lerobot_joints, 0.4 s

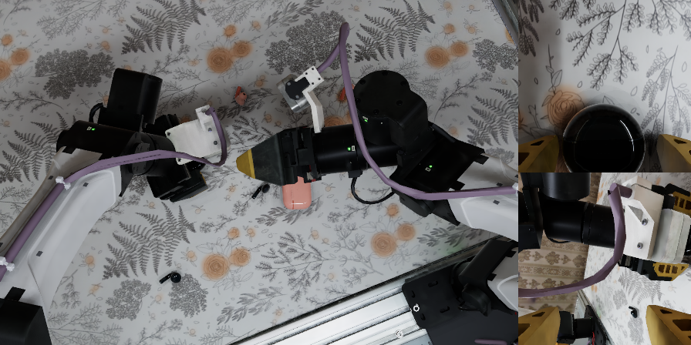R joints 23 75 31 20 -45 55, 263 -52 160, 29 91 -31, 20 -37 -91, 56. L joints -36 118 79 -37 18 53, 331 29 16, 2 -39 -92, -100 -4 -1, 64. Camera 133 -6 762, 18 -8 -98, -36 -93 1
{"right_j1.pos": 23.2, "right_j2.pos": 75.2, "right_j3.pos": 30.7, "right_j4.pos": 20.0, "right_j5.pos": -44.5, "right_j6.pos": 54.5, "right_grip.pos": 60, "left_j1.pos": -35.7, "left_j2.pos": 118.1, "left_j3.pos": 79.5, "left_j4.pos": -37.2, "left_j5.pos": 18.2, "left_j6.pos": 52.9, "left_grip.pos": 68}

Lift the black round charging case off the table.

{"right_j1.pos": 23.2, "right_j2.pos": 75.2, "right_j3.pos": 30.7, "right_j4.pos": 20.0, "right_j5.pos": -44.5, "right_j6.pos": 54.5, "right_grip.pos": 60, "left_j1.pos": -35.8, "left_j2.pos": 118.2, "left_j3.pos": 79.1, "left_j4.pos": -36.4, "left_j5.pos": 17.7, "left_j6.pos": 52.3, "left_grip.pos": 67}
